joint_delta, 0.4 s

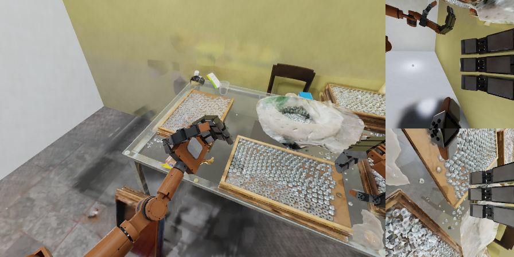R joints 61 -45 -53 -100 -29 -43 78, 409 -528 113, 8 5 -100, -90 42 -6, 58, tips -134 -48 135, -159 -115 132, -136 -144 130, -113 -170 117. L joints -100 -99 -54 72 -49 16 103, 527 -66 256, -45 -56 70, 42 -82 -39, 35, tips -133 63 126, -131 104 125, -107 130 124, -81 152 113. Torso joints 470. Base. Camera 85 2 649, 74 0 -67, -1 -100 0

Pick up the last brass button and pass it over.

R494507508489505505505498i502501500m502501500r502501500 L500500500500500500500499t500501499i499501500m500500500r500500500 B500500500
